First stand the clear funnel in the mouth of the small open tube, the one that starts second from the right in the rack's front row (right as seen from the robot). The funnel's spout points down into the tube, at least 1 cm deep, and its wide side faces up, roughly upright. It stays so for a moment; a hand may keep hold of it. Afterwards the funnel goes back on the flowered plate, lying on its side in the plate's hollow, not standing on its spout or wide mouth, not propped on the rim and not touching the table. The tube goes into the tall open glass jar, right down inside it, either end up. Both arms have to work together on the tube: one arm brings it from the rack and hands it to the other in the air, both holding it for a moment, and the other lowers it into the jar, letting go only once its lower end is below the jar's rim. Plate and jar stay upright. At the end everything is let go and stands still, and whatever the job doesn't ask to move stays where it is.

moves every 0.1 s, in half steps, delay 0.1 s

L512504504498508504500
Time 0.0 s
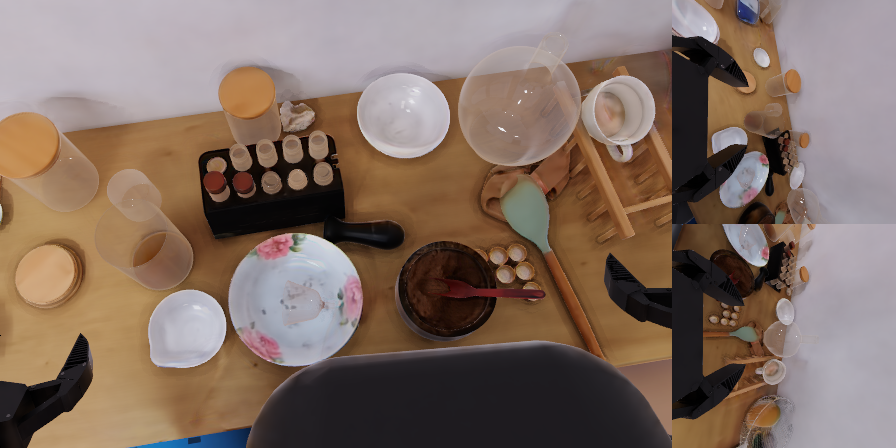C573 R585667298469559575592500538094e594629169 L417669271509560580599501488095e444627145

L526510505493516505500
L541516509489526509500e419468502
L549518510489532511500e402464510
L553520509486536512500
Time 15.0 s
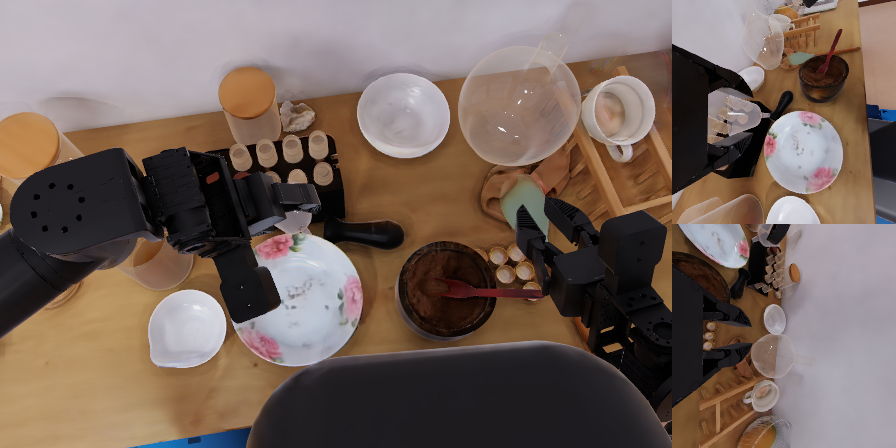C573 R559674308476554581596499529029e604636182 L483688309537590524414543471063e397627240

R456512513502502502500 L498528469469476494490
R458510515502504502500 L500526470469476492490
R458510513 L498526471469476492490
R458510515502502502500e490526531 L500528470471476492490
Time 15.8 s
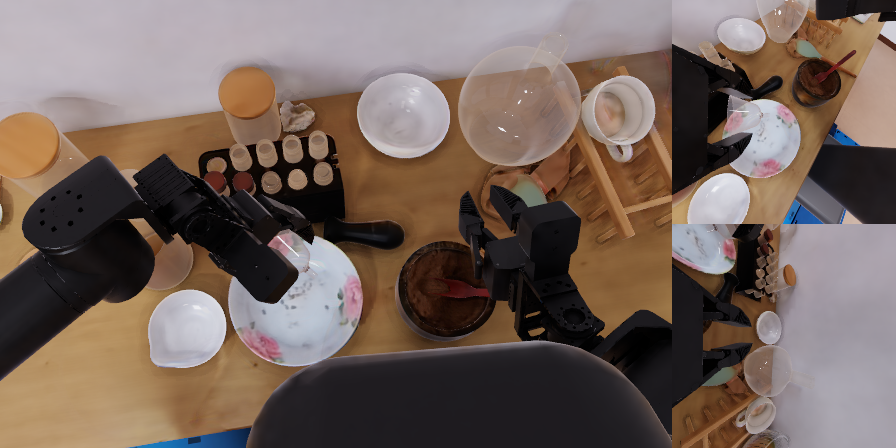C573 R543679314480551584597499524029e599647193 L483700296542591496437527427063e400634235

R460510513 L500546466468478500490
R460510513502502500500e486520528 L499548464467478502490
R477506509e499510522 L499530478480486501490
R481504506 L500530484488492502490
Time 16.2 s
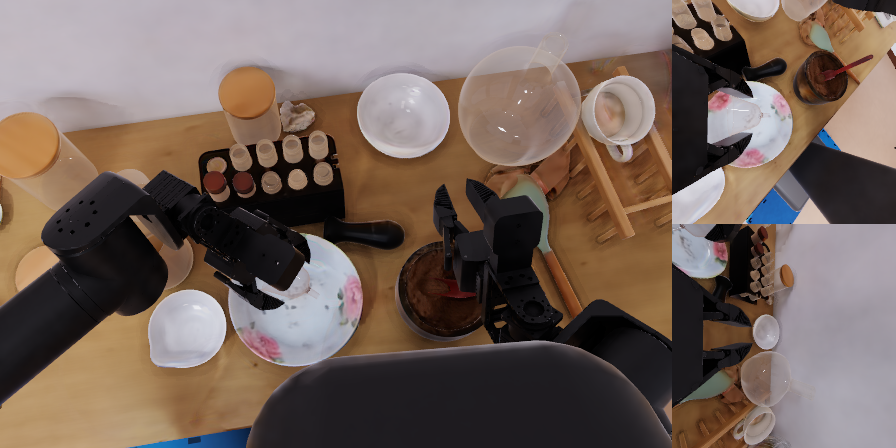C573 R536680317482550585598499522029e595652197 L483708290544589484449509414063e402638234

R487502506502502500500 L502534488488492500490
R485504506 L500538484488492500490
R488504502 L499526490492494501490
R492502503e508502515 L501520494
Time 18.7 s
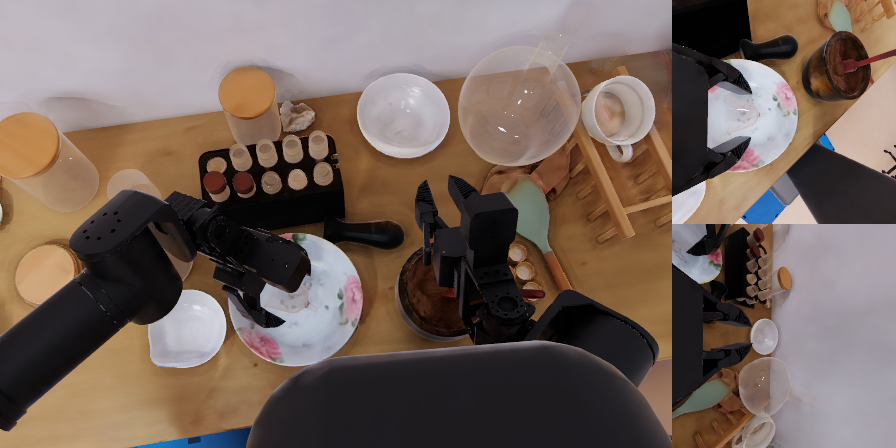C573 R531682318482549585598500520029e596654203 L483721286544587478455500411078e406642234

hold
hold
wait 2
R492502501 L491474505
R482504500 L483450508
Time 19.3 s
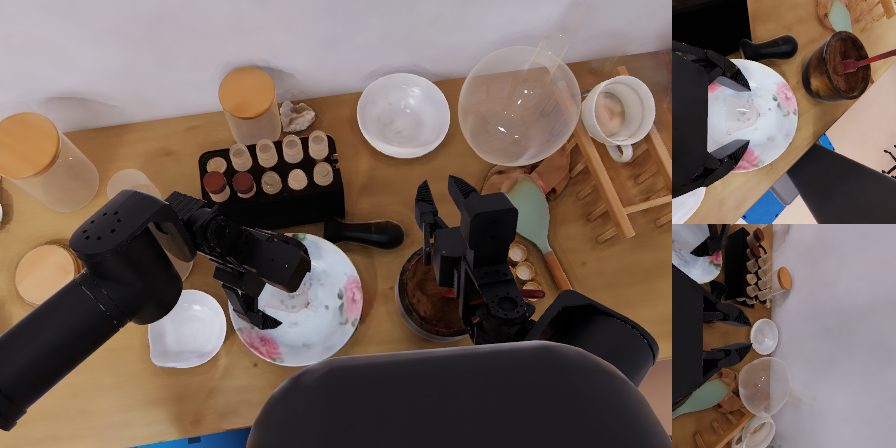C573 R531682318482549585598500520029e595654203 L483720286544587477455500411083e406641234

R476506501 L480430514501496496500
R474508501502502500500 L484426512501494494500
R474508501 L485426510503494494500
R480506497e498504514 L493456507
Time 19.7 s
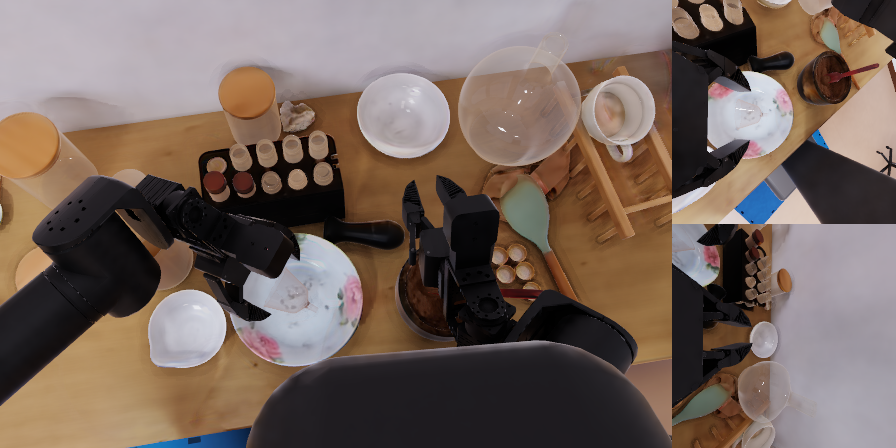C573 R526683319483548586598500519029e593655204 L479707288547586479457501410083e401637232

R480504501e498506518 L493456505501494494500
R471506502 L492438503499490490500
R464508499 L485426508502490488500
R478504499 L491456505501494494500e490494483
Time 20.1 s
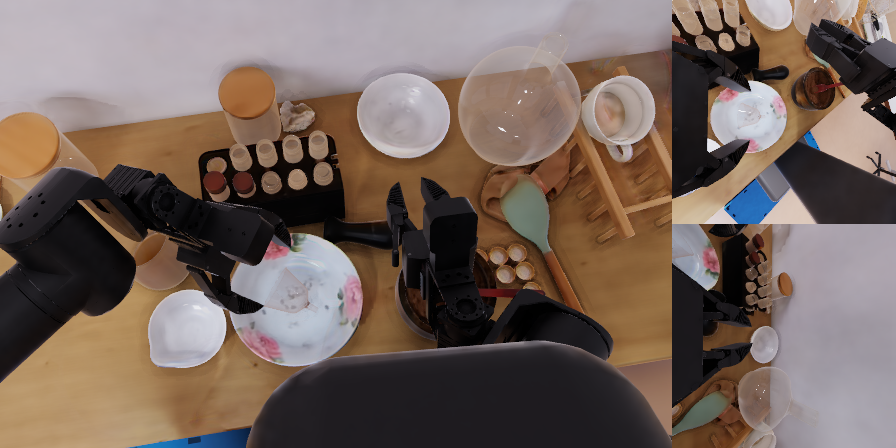C573 R521684318483548586598500519029e591657207 L478696289553583482462504408083e397633230

R472506500502502500500 L487460510500488486500e489496476
R459510503e479512524 L482446514497482475500
R464510499e491508525 L476462515498486486500
R466508502 L476476517498486484500
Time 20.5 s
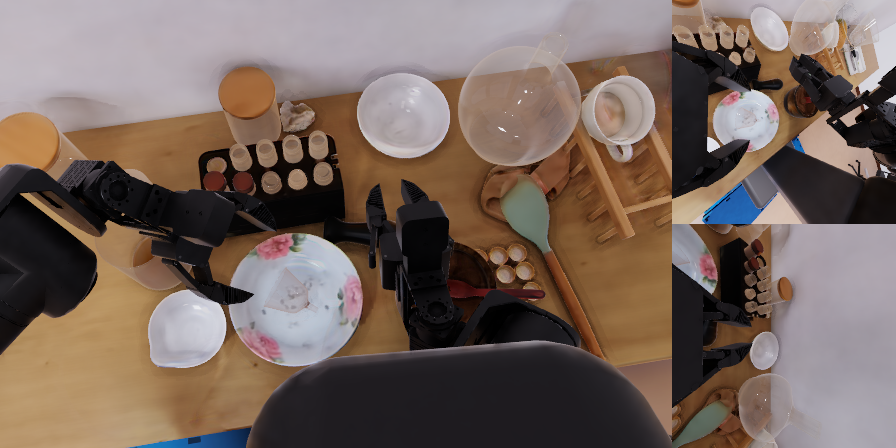C573 R515686318484548586598500518029e586659209 L475686292563576486471507405083e394631225

R458510501502502500500 L475472519497482473500
R444514499 L460470525496478471466
R445516501e472512531 L463470523496478471466
R447516503500502500500e475510537 L462472525496478471471
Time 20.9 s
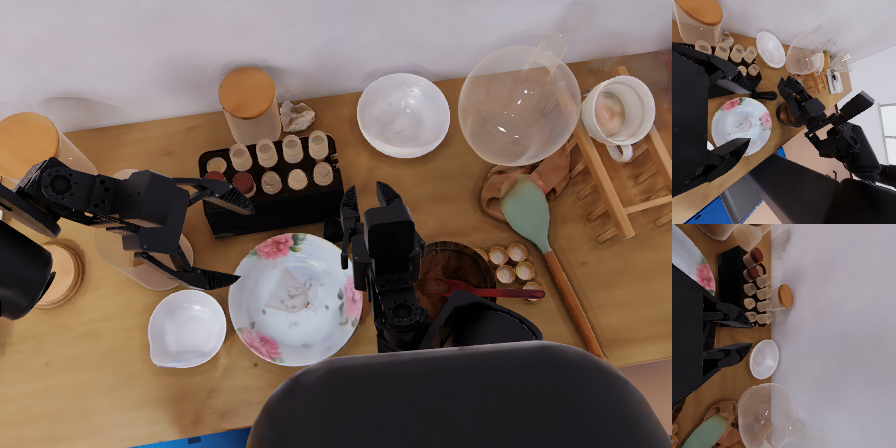C573 R506688319485547587599500517029e581661213 L471679296578563494484510402070e391629220

R447516505 L464472526496478471487
R445520503502502502500 L464472526496478471500
R451520508 L463470523496478471500
R451526508e476506543 L463470523496478471500
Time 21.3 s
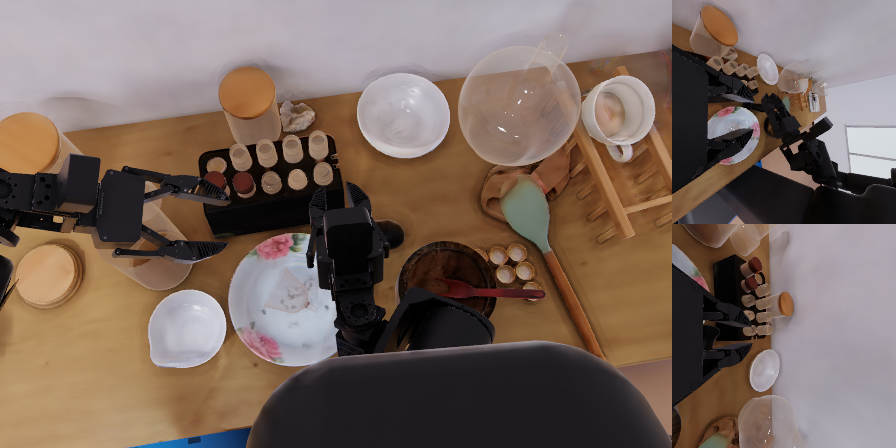C573 R496692320486546588599500515029e575662219 L464672302590544505502509400050e391629216

R456522511e483504550 L467474522497480475500
R473514509 L478486513498486484500e508514485
R477510503 L483488510498490486500e510516487
R481510504e494500530 L482484512496490483500
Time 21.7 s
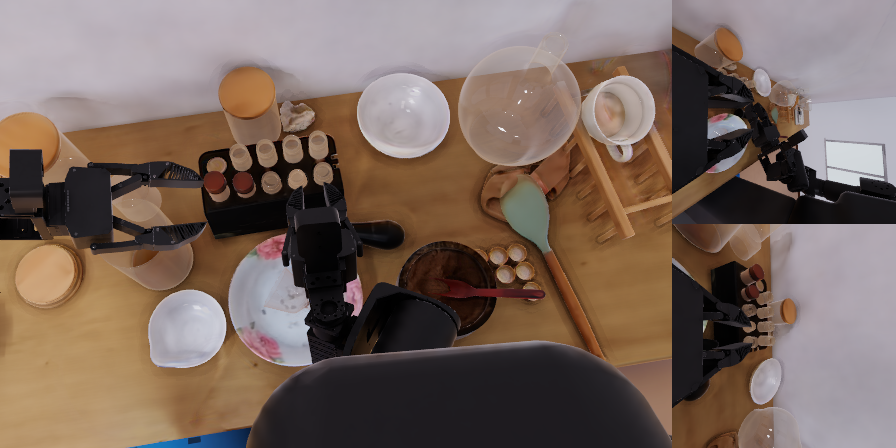C573 R489696321486546588599500515029e571663225 L459667306594529516515506401050e391630213

R481508506502502500500e499500538 L482484512498490486500
R487506506 L487488508499492490500
R488506502 L491494505499494494500
R490504501 L491494505499494494500
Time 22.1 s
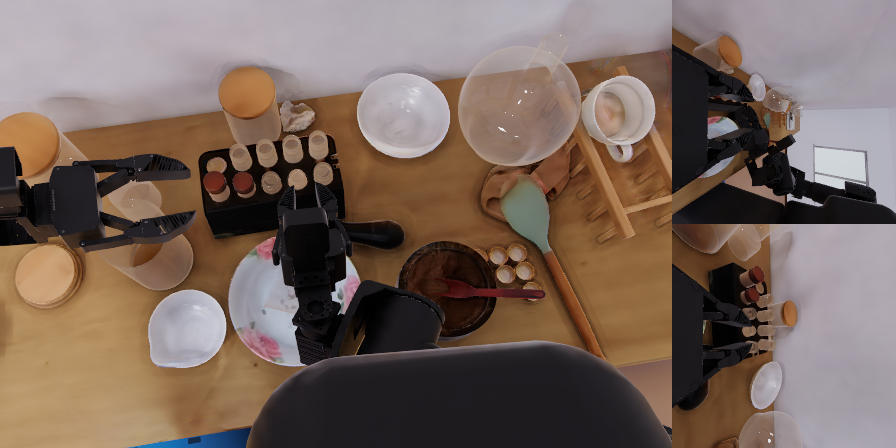C573 R486698322487545588599500514029e570663230 L456664308595521521521503402050e392632212

R492502503e506498531 L491494505499496494500
R492502501e510496535 L491494505499496494500
R493500505 L494494503499496494500
R492502501 L494494503499496494500
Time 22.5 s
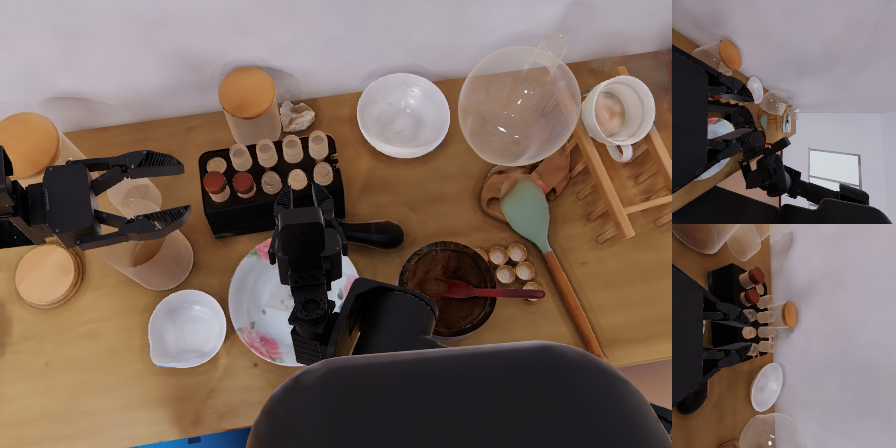C573 R485699322487545588599500514029e570663234 L455662309596517524524501403050e392632211

R492502501 L494494503499496494500
R494500501e505496525 L496496503
R496500501e507496525
R498498504
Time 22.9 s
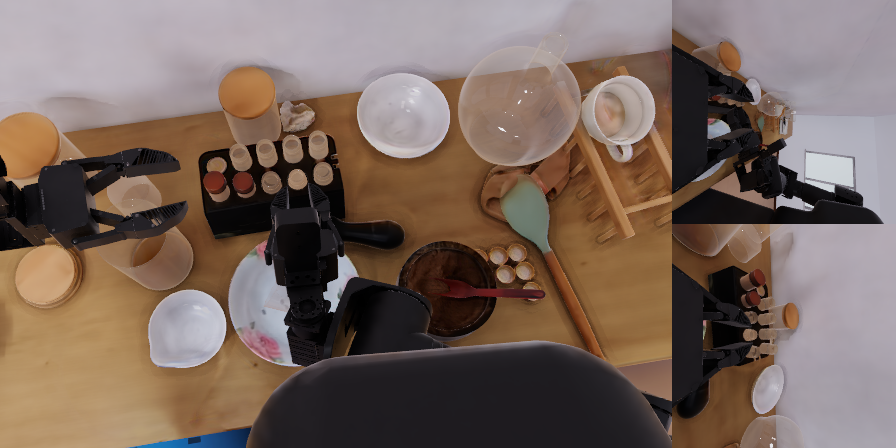C573 R484699323487546588599501514029e570662236 L454661310596514526526500403050e393633211

hold
hold
hold
R496508512
R495514522
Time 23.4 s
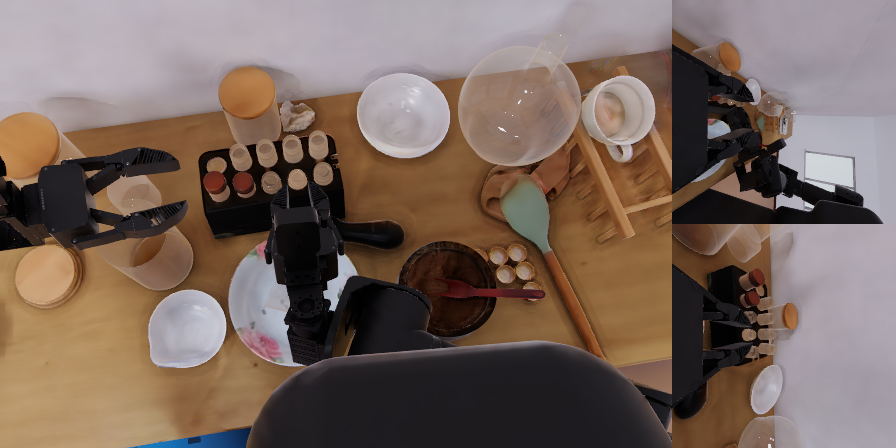C573 R484699323487545588599500514029e570662238 L454661310596514526526500404050e393633211

R499512522
R499510520e498494528
R498508518e500494532
R500506518
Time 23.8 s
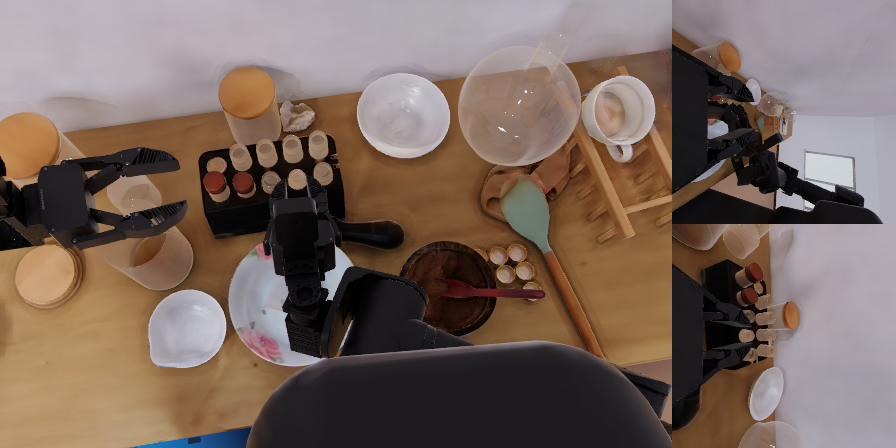C573 R483702327487546588599501514029e569662241 L454661310595514526526500404050e393633211

R499504510
R499504508
R497504508
R499504510e501494524
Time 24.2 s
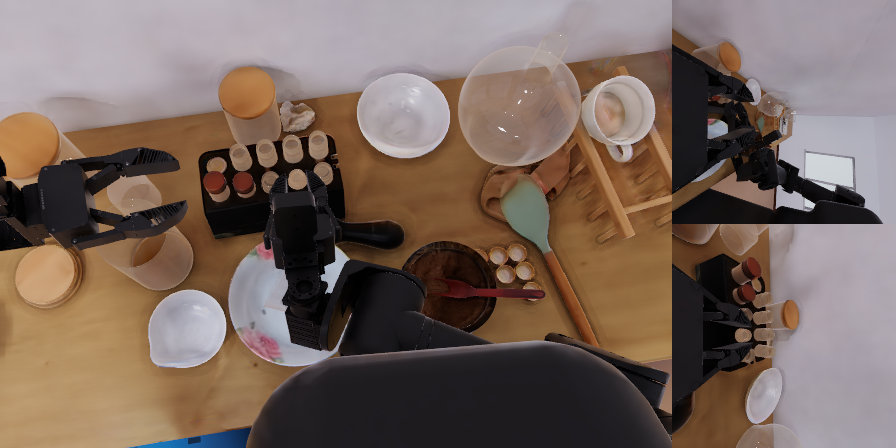C573 R483703329487545588599500514029e569661244 L454661310595514526526500404050e393633211

R499504510e502492529
R500502512
R499504506
R500502502500500500481
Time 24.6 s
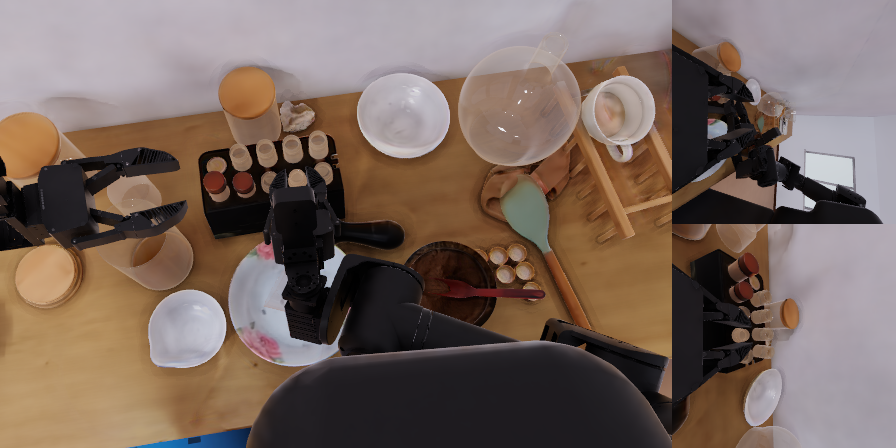C573 R483704331487545588599500514029e569660247 L454661310595514526526500404050e393633211

R498500500500500500481
R498498500500500500485
R498498500500500500487
R500500500500500500487
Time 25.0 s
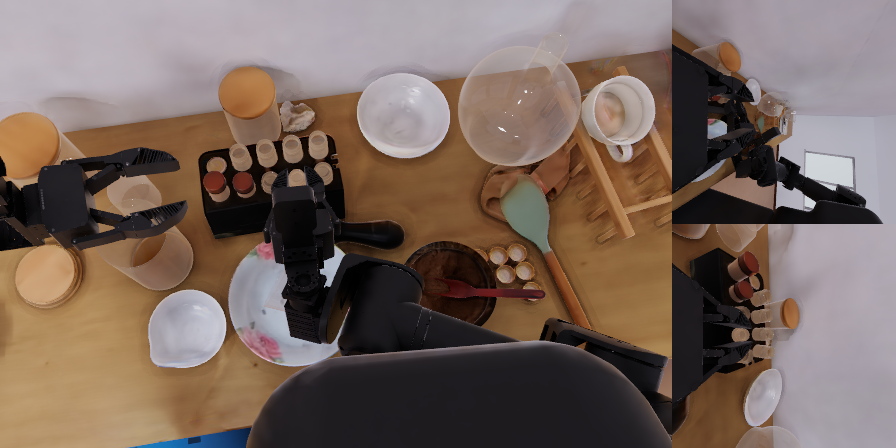C573 R483704331487545588599500514024e569660248 L454661310596514526526500404050e393633211

R500500500500500500487
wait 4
R500480500
R500462500
R498438504
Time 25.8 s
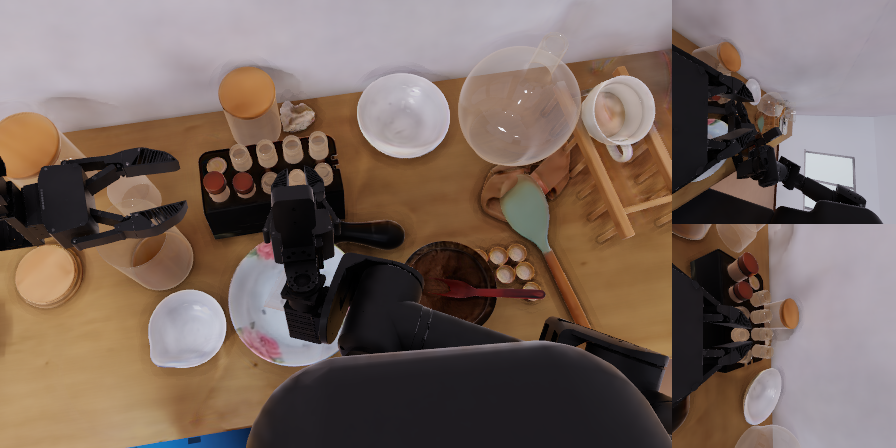C573 R483702331488546588599500514024e569660248 L454661310596514526526500404050e393633211

R499428504
R499440504
R500440502
R502432500499500504490
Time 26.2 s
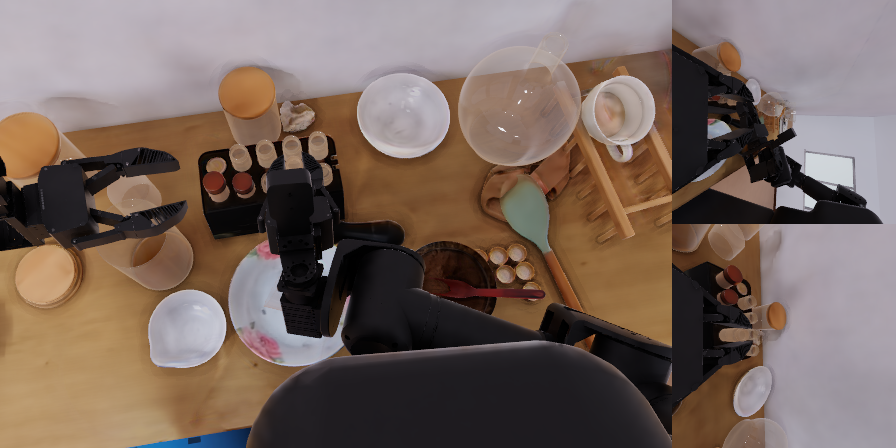C573 R482690331488546588599500514024e571659250 L454661310596514526526500404050e393633211

R501424504501500506490
R504446501497500520490
R508468497492500533490
R515488492489500537490
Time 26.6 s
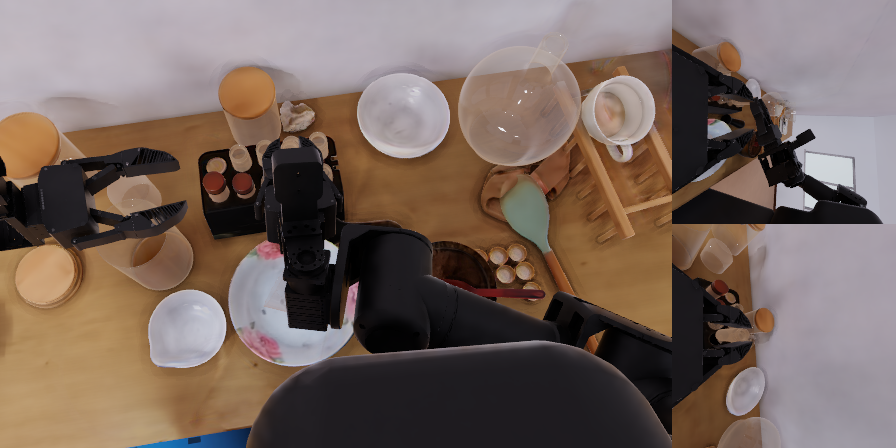C573 R482678330482546587598510515024e573659251 L454661310596514526526500404050e393633211

R515492492489502537490
R515494492489502537490
R513494494489502539490
R515496494489500539490
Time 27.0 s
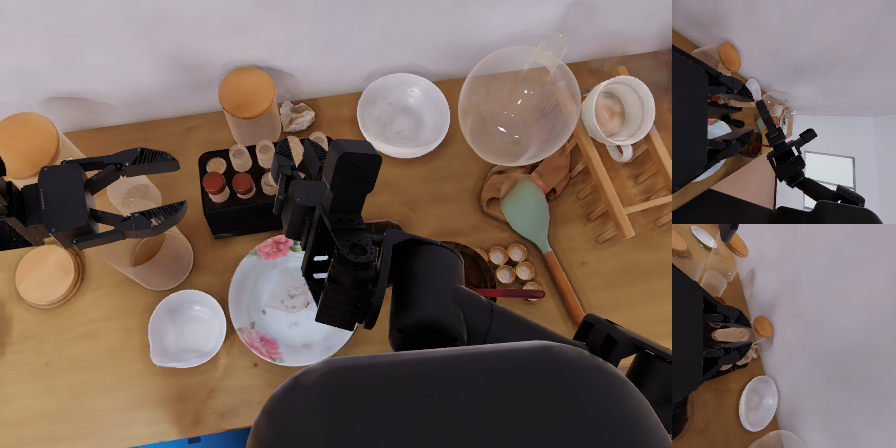C573 R484676329469546583592538513024e580660245 L454661310596514526526500404050e393633211

R515496492489500537490e534498470
R517494492489502537490
R513492492489502537490
R515494492487502537490 L504500501
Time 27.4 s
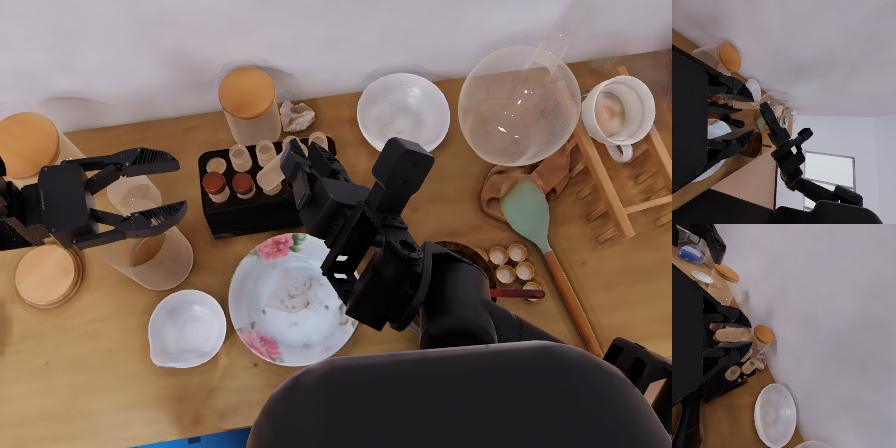C573 R486674327457542580577563509024e586660238 L454661310596514526526500404050e393633211

R515494494489500537490 L510502501
R517494494489502537490 L516502504
R517496492489502537490 L522502505
R515494492489500537490 L525500507
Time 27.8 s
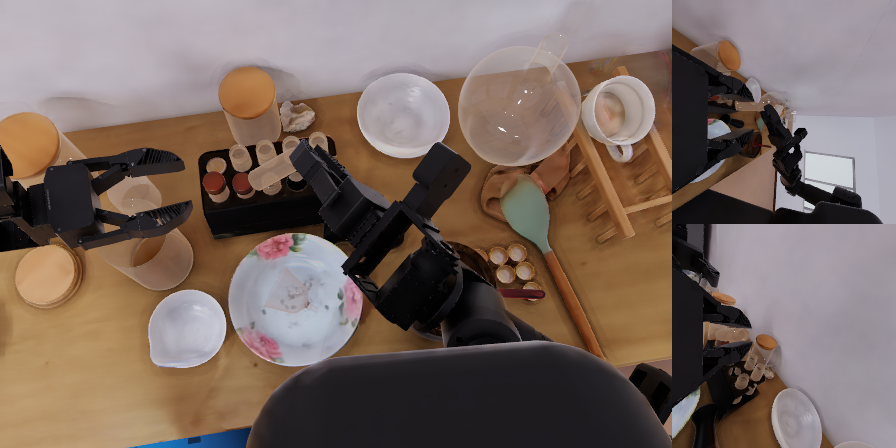C573 R488672326446534577556583503024e591659231 L456662310595514526526500404050e393634211

R515496494487502537490 L527500509
R517494494489502537490e505498458 L529500510
R515494494489502535490e505498458 L531500510
R512498498493502519490 L522500505
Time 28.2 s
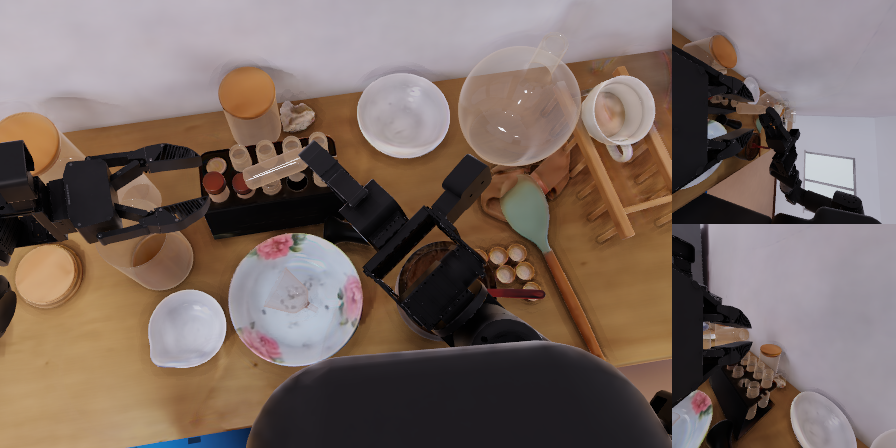C573 R490670324437524574532595496024e593659225 L461662312595514526527500404050e395635212

R508496497493500519490 L518500504
R509494495492500527490 L517500506
R511498495493502521490 L519500507
R511502495493500519490 L515500506
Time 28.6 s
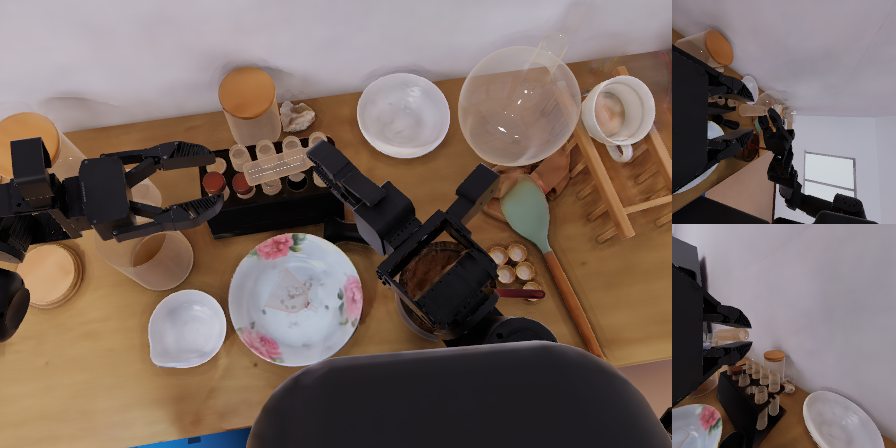C573 R491669324434516573515599492024e594658221 L464663313595514526526500404050e396637213

R508498497493500521490 L514500504
R510502497494502517490 L512498504
R507502495496500516490 L510498503
R507500495494500515490 L510500503
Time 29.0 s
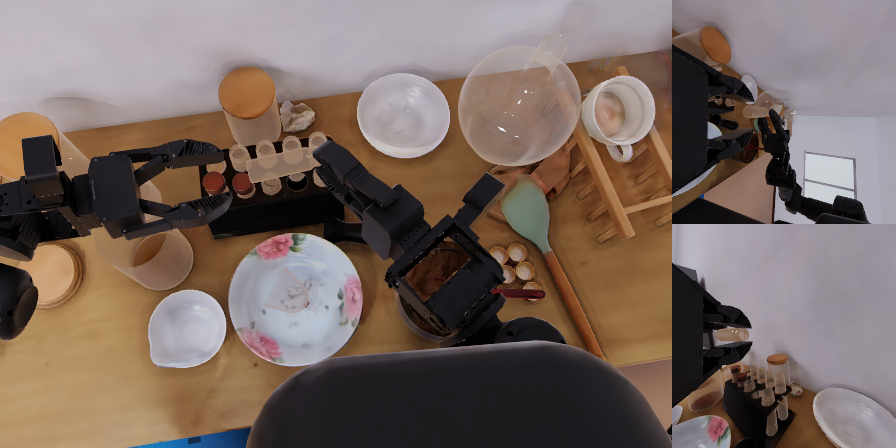C573 R492668323432509573500599488024e595658219 L467663313596514526526500404050e397637214

R508502497494500515490e496500483 L512500504
R506500497496500514490 L512500504
R506504499497502508490 L506498503
R504504501
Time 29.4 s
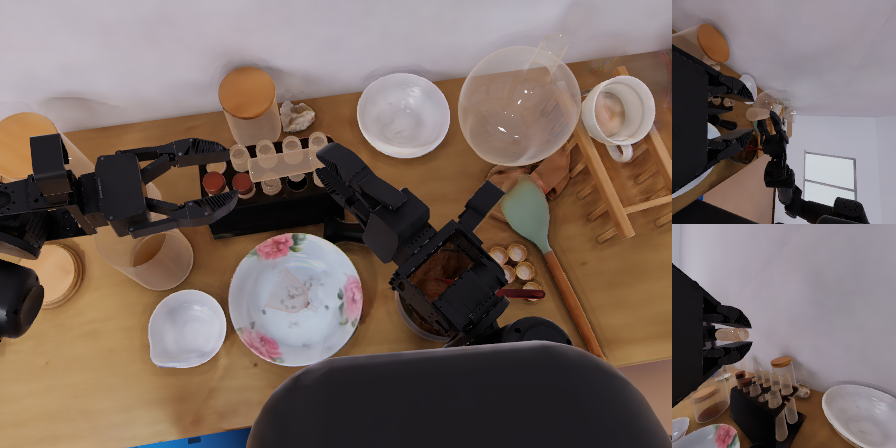C573 R493667322431505573490598485024e594658216 L468663314596514526526500404050e397638214

hold
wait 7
L512502504
L521504509
L525502507500502498500
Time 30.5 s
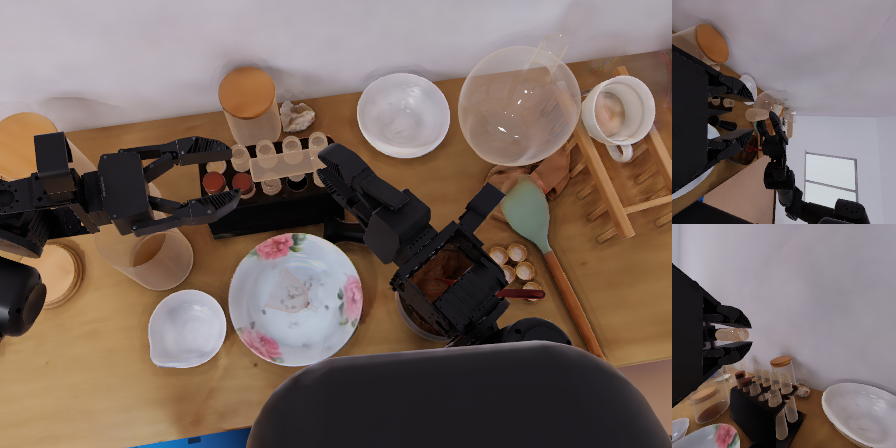C573 R493668322432505573490598484024e594657216 L470663315595515526526500404050e398638215

L517500506
L513502506
L512502504
L512502504
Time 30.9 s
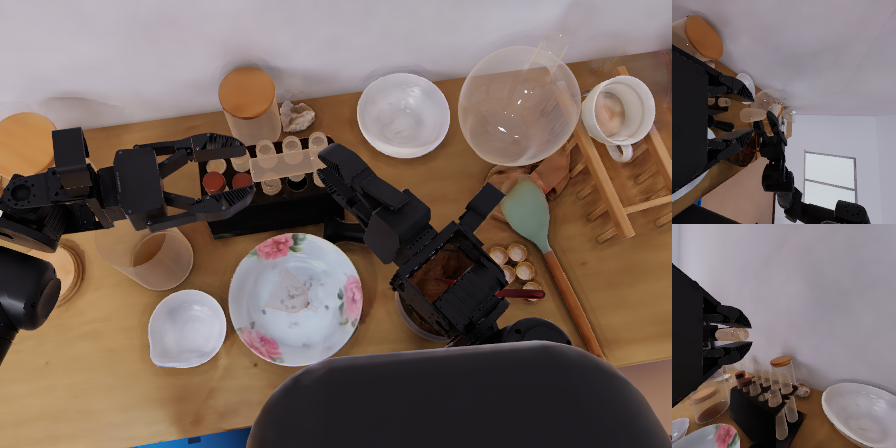C573 R493668322432505573490598484024e594657216 L473664316596514525526500403050e399640217

L512502504
L512500504
L510500501
L508500501
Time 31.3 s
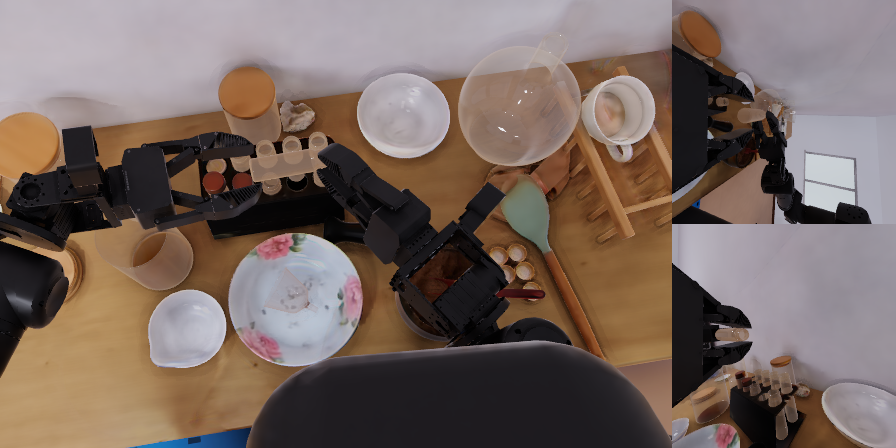C573 R493668322432505573490598484024e594657216 L475664316596514526526500403050e400641217

L504500501500502500463
L502500500500502500463
L500500500500500500471
L500502500500500500485
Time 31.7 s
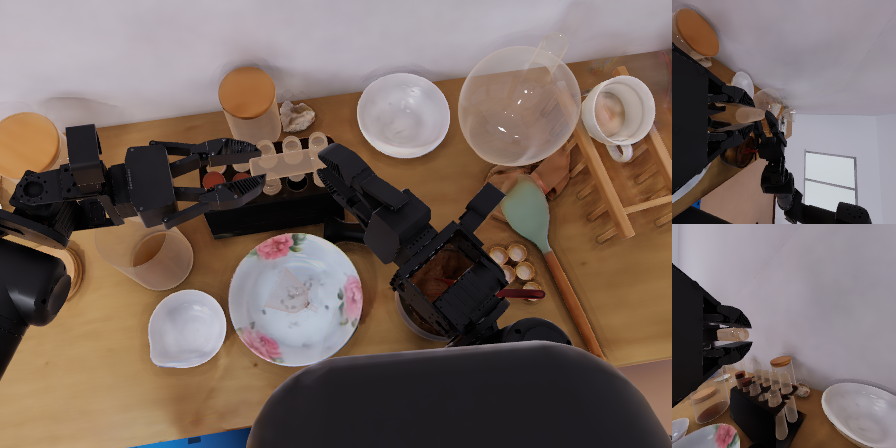C573 R493668322432505573490598484024e594657216 L476664316596514525525500403028e400641218

L500502500500500500485
L500500500500500500485
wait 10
R498498500500500500521
R498498500500500500521
R500500500500500500518
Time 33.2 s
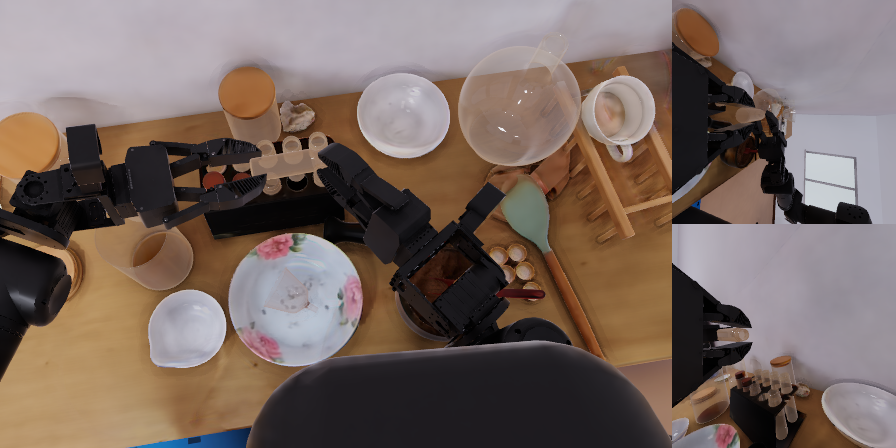C573 R493668322432505573490598484031e594658216 L476664316596514525525500403029e400641218

R500500500500500498508
hold
hold
hold
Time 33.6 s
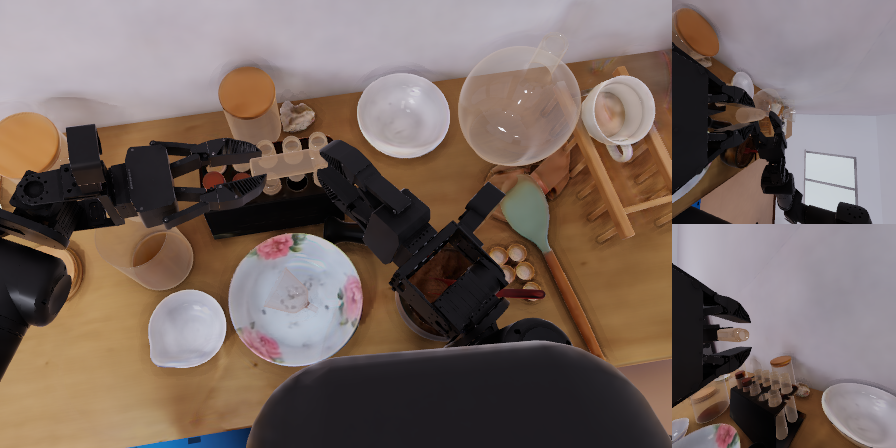C573 R493667322432505573490598484044e595657216 L476664316596514525525500403029e400640218

hold
R519502494 L475498493498500504490
R538502489 L449494485497500510490
R548506488 L447494487497500526490
R548504488 L461494489493502535490
R552504490 L469488490495502538490
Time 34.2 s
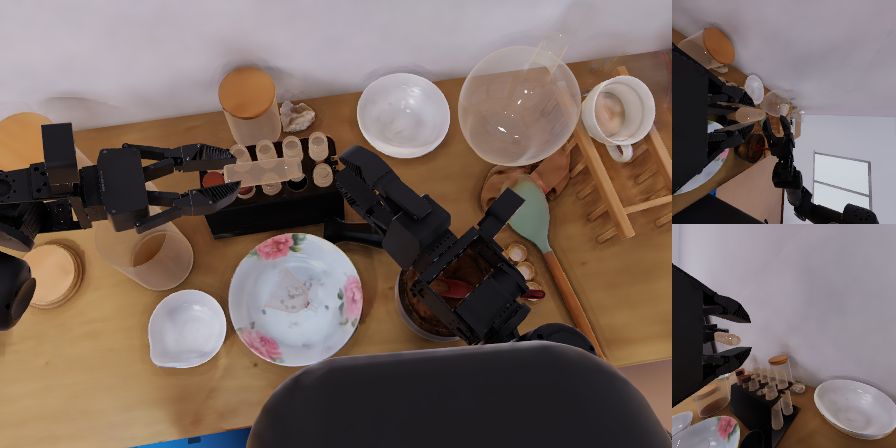C573 R500668320432505573490598484044e600654214 L467664314593527524525500403029e394634216

R551504492 L469488492495502538490
R551506494 L469490490495504538490
R551506494 L469490492495504540490
R551506496 L467492490495504540490
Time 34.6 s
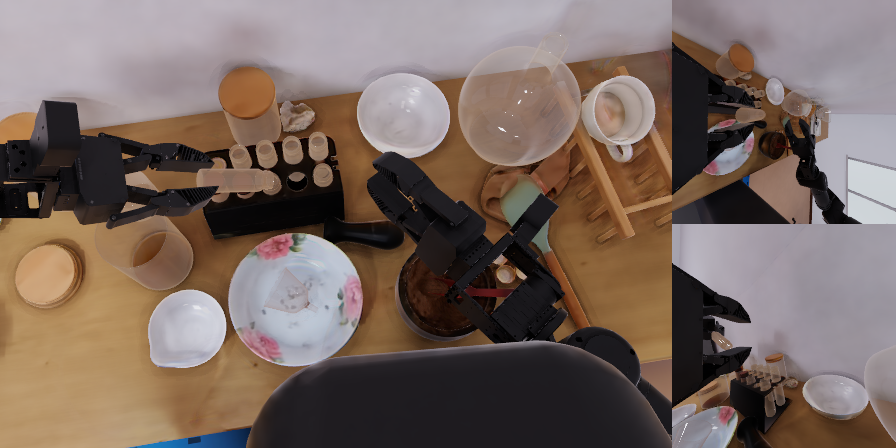C573 R510669319432505573490598484044e608649211 L460664312582553521524502403029e387622216

R547504496e524478485 L467492490495504538490
R529504498e510490487 L467494492493502537490e494480517
R510502499 L467494490493502537490e497486522
L467494490493504535490
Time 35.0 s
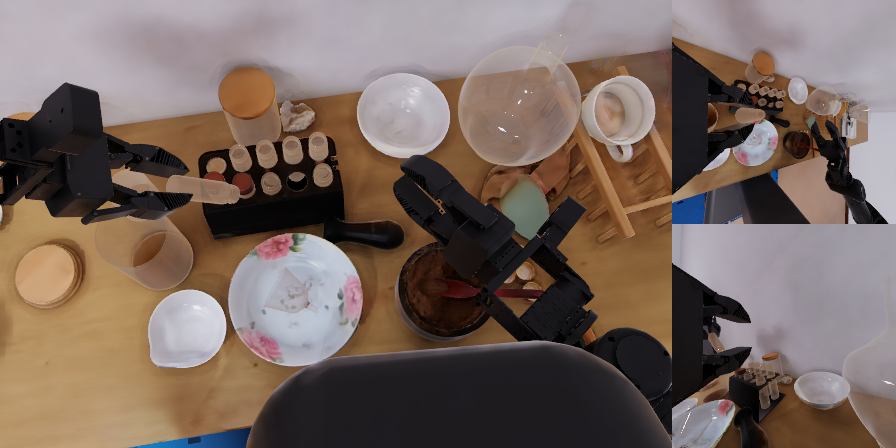C573 R517669319432505573490598484044e613646210 L452664310564575516522502402029e384615219

L463496489493504537490
L461498491493504537490
L463498489493504537490
L463502489491504537490
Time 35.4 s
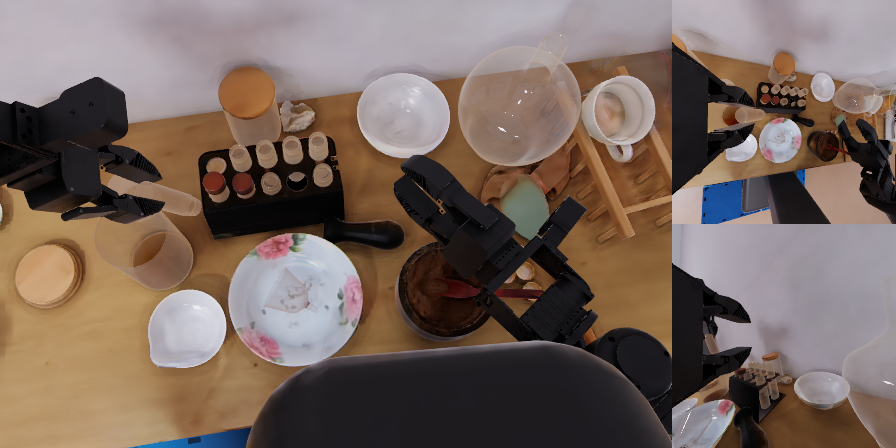C573 R518669319432505573490598484044e613646209 L443664307541591510519502402029e384612225

L467502490491506535490
L481500493495504522490
L485500494496502516490
L479502493495502520490
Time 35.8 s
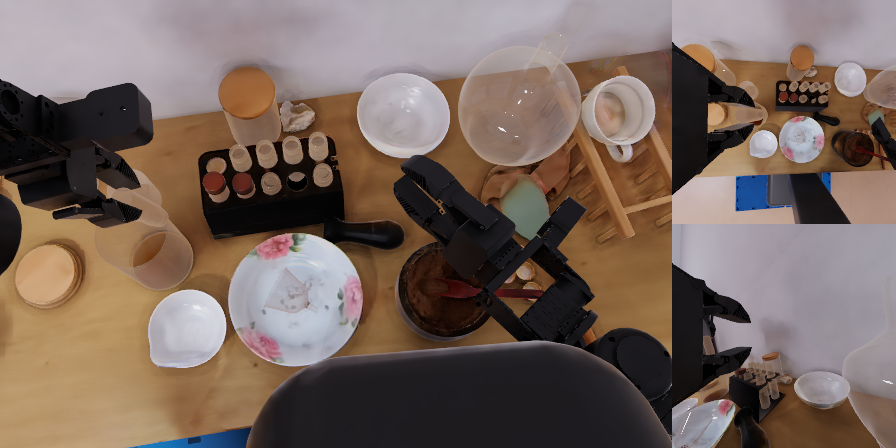C573 R518669318432505573490598484044e612646209 L436664305521598505517501401029e385610230

L483502494495502520490
L486500496496502514490
L492500499499502508490
L492500499499502508490e497478508
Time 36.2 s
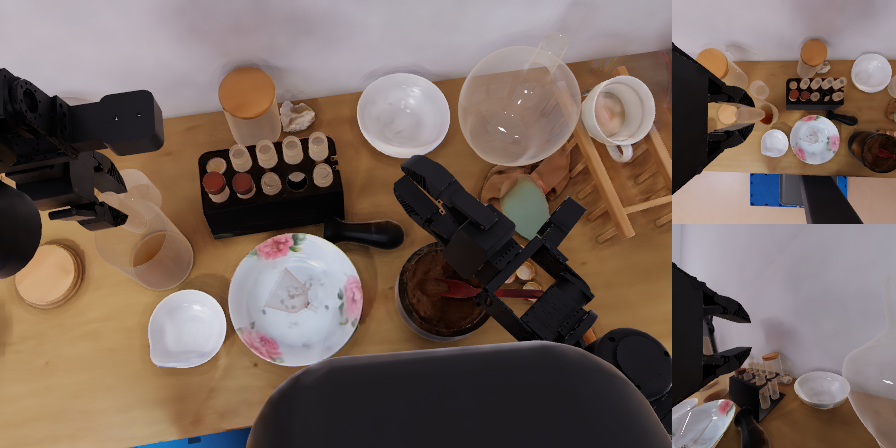C573 R518669318432505573490598484044e612646209 L433665304510599502516500401029e385608233

L492502497497502508490e497476510
L488498498499500510490
L488498498499500510490
L492500497499502508490
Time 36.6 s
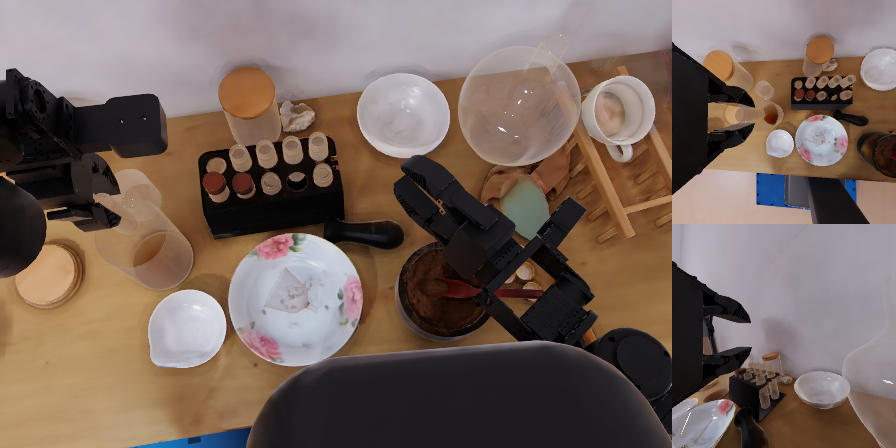C573 R518669318432505573490598484044e612646209 L430665303504600501515500401029e385605234

L494500499499500506490
Le499482508
Le499484506
L498496502
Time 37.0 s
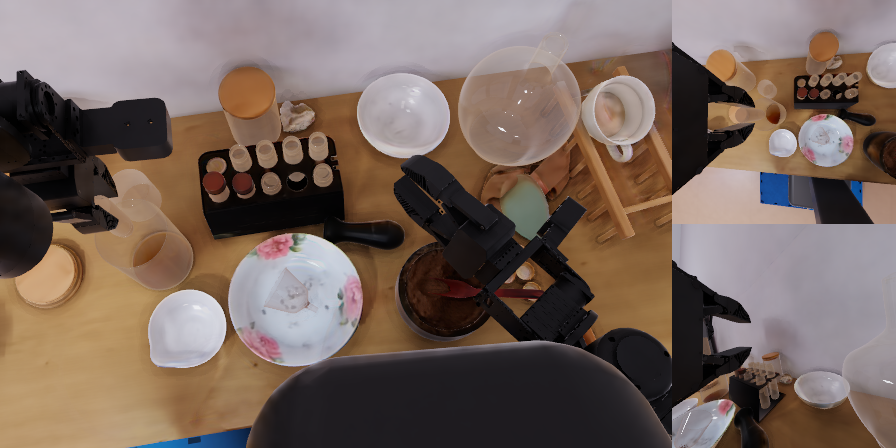C573 R518669318432505573490598484044e612646209 L430665303501600500515500401029e385604236

hold
hold
hold
hold
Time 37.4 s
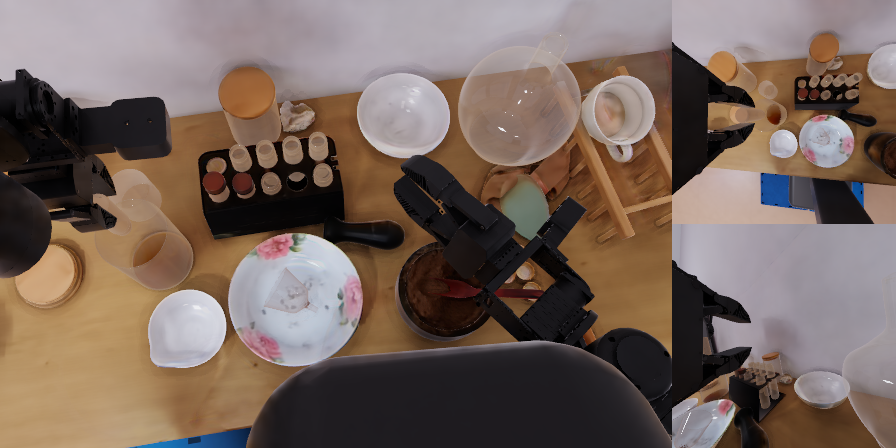C573 R518669318432505573490598484044e612646209 L429665303500600500515500401029e385604236

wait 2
L498526500
L498550500
L499570494
L501576494
L501564492
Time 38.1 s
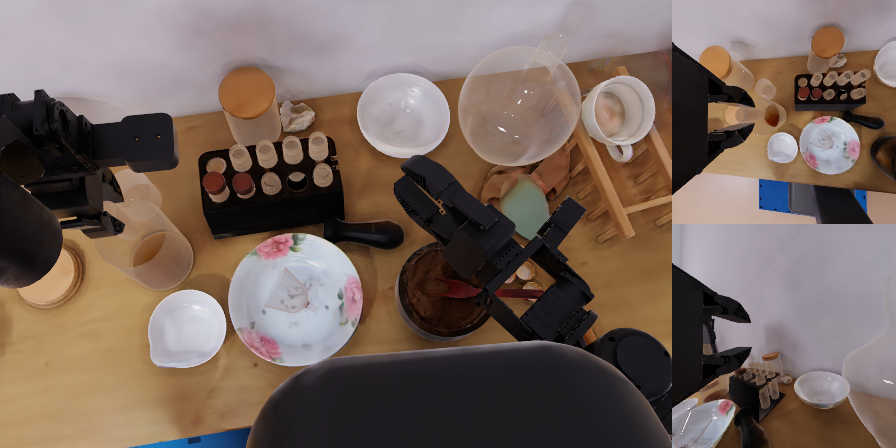C573 R518669318432505573490598484044e612646209 L429675304500600501515501401029e385606235

L501564492
L500570498
L501558494
L501552494
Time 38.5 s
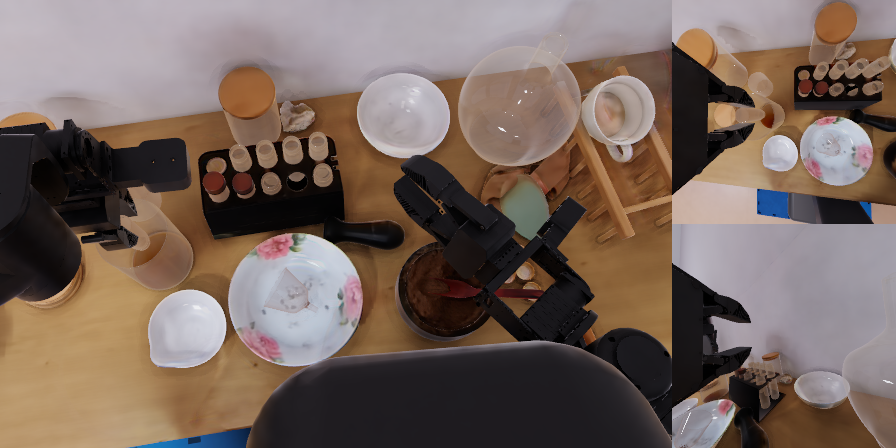C573 R518669318432505573490598484044e612646209 L429687303500600501515501401029e387611235

L500552498
L501538494
L501532496
L502532500
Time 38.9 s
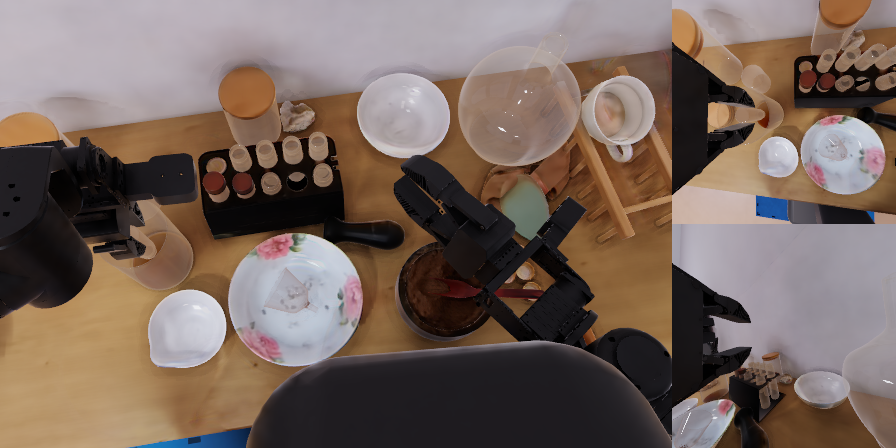C573 R518669318432505573490598484044e612646209 L429695303500600500515500401029e388614235

L502534496
L502522496
L501518496
L500518498
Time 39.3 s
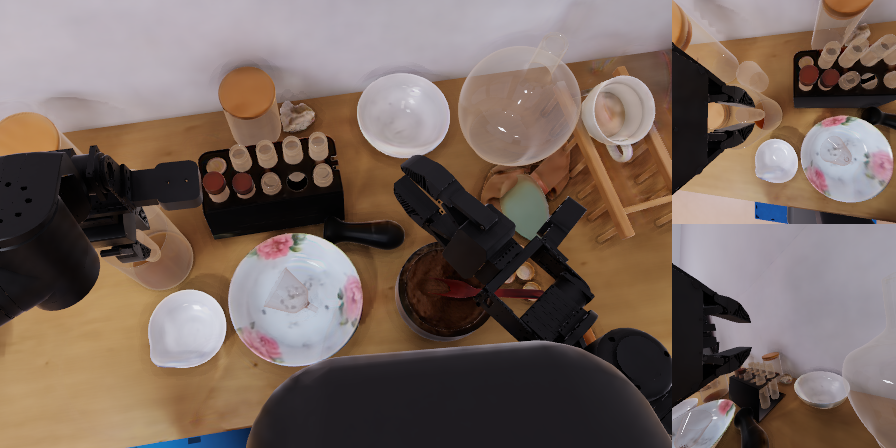C573 R518669318432505573490598484044e612646209 L429700303500600500515500401029e389616235

L502518498
L502516498
L502514498
L500514498
